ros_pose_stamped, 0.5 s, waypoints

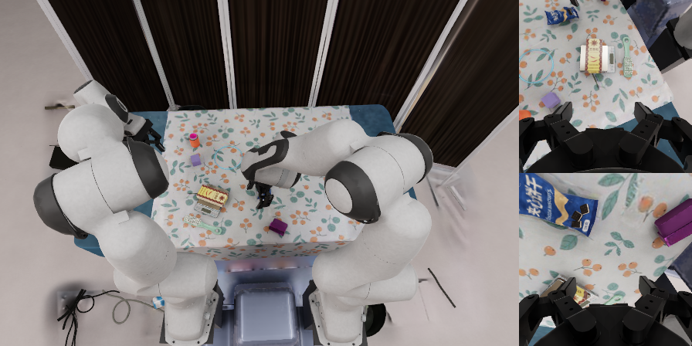R 348 39 99, -19 36 -91, -90 -43 2, 85. L 425 393 239, -15 -40 -91, -93 36 0, 85. Camera -185 10 1137, 53 1 -85, 1 -100 0
right_pose: {position: {x: 0.3482, y: 0.0390, z: 0.0987}, orientation: {x: -0.825, y: 0.526, z: 0.178, w: 0.104}}
right_gripper: {position: 0.0850}
left_pose: {position: {x: 0.4248, y: 0.3929, z: 0.2386}, orientation: {x: 0.553, y: -0.804, z: 0.124, w: 0.178}}
left_gripper: {position: 0.0850}

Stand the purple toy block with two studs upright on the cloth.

right_pose: {position: {x: 0.3112, y: -0.0740, z: 0.0816}, orientation: {x: -0.898, y: 0.247, z: 0.350, w: 0.096}}
left_pose: {position: {x: 0.4249, y: 0.3928, z: 0.2387}, orientation: {x: 0.553, y: -0.804, z: 0.124, w: 0.178}}
